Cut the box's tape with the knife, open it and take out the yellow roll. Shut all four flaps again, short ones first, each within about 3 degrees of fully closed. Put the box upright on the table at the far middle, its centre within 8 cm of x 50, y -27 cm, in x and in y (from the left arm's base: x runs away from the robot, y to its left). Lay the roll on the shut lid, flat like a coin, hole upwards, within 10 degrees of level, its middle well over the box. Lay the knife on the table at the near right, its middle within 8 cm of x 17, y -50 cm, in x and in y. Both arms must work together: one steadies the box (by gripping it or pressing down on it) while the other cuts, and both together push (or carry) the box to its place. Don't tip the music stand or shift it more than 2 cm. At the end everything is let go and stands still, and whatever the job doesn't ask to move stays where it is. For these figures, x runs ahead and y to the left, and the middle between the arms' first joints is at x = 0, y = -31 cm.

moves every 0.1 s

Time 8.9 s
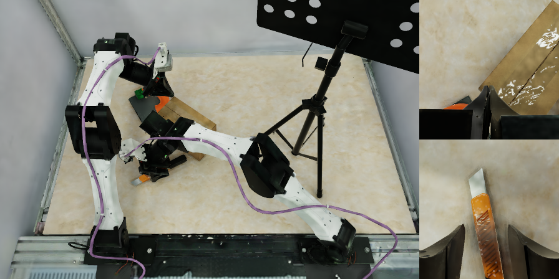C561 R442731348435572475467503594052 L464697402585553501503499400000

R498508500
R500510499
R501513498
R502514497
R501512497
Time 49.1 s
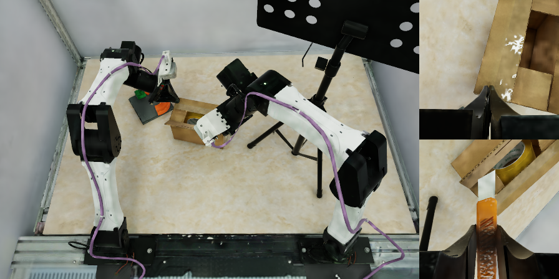C561 R505687373458588520442457569023 L468703400586551500501499400000

R513482468492523511490 L508473498497490505500
R513497461490525511490 L513470496495483504500
R515515462488526512490 L517469493494477501500
R514523467489527513490 L519466493493474500500
R514526473490527514490 L520465495492474497540
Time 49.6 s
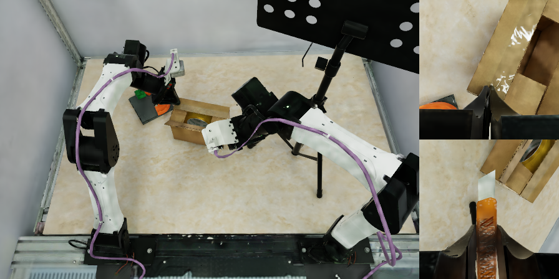C561 R513688357454586522469461587023 L469703399578561512523490403003

R512526477492526514490 L520463497492474494540
R506518486494520513490 L518464499495480493540
R506520488495519513490 L513466502496481493540
R506523489494519513490 L513465502496482492540
R507525488494517511490 L511467500497483492533
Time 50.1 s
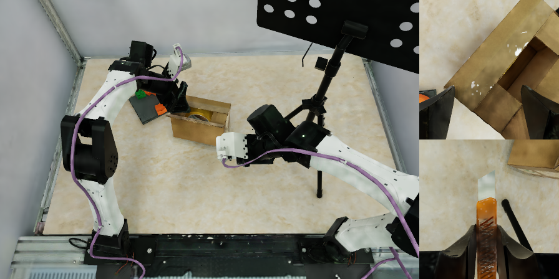C561 R520699347449582526496467594023 L474701398574563523546478414080

R509527488493517512490 L509469498496482493511
R509527489494518513490 L509469496494482492505
R509527490494516512490 L508470496494483493500
R510528490493517512490 L509470495493482492500
R509528493492518514490 L511469493493482491500
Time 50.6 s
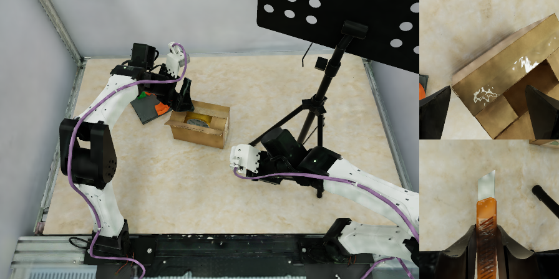C561 R526710340447579529517476596023 L473702398566568532565469431087

R508526495493516513490 L514464493496486490500
R509528493491517514490 L516457495497485488500
R508527493490518515490 L517449499499483487500
R504520496492515513490 L516448499502487487500
R503521497491514513490 L517447499502486487500
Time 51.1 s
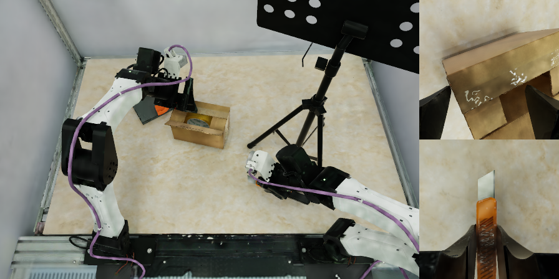C561 R533722335445577533539489591023 L473705396558574535579460454087

R501520499491514513490 L517446498501484486500
R500527501493511511490 L518447498499481486500
R498531501495507508490 L519448497498479485500
R493522504498503506490 L519449497497478485500
R492515506500501505490 L519449496497478485500
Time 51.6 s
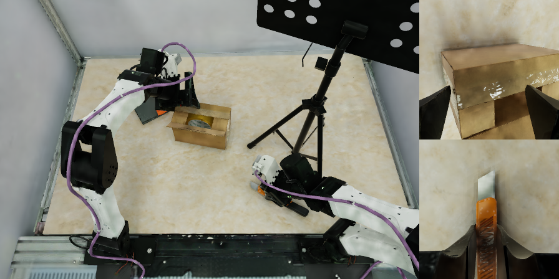C561 R535733334443575533550499587023 L474705397548577541588455483087

R492504508501501505534 L519450496497477485500
R495503505501500504534 L518450495496477485500
R497489503500500502531 L518450494496477485500
R498476501 L518451493495477485500
R492465507499500502500 L518450494496477485500
